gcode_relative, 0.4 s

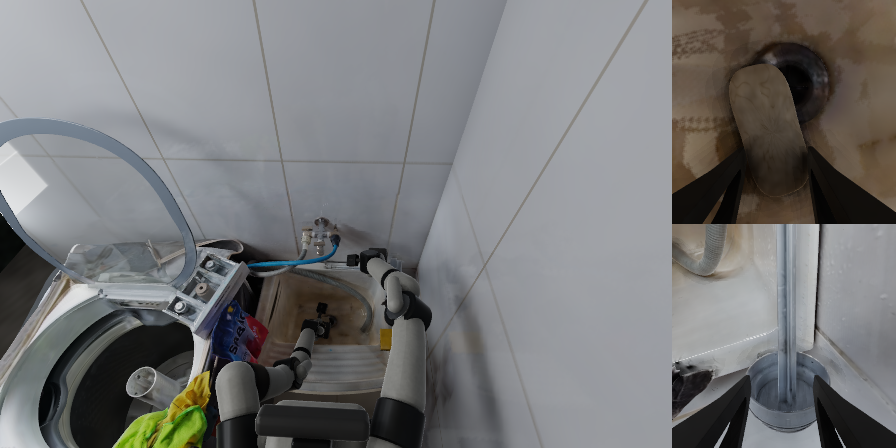R 583 -175 97, 35 -20 -91, 92 -8 37, 45. L 487 48 -273, 36 -22 -91, -24 -96 13, 43. Camera -91 -49 1108, 66 4 -75, 4 -100 -1

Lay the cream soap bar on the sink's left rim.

T1 G91 G1 X0.0 Y0.0 Z0.0 A0.0 B0.0 C0.0 S45.9
T2 G91 G1 X3.3 Y-0.3 Z8.5 A-0.1 B0.1 C0.1 S29.7
